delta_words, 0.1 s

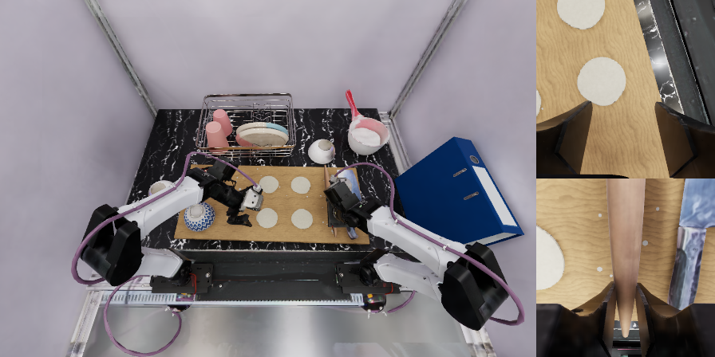R 222 804 301, 0 90 44, 100 0 2, 21. L -59 740 297, 75 63 -21, -29 2 -96, 66. Camera 854, -1 86 51, 100 1 0

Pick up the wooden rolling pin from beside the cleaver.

R left 5 up 22 near 1 ccw 8 tipleft 1 close 11 L close 1
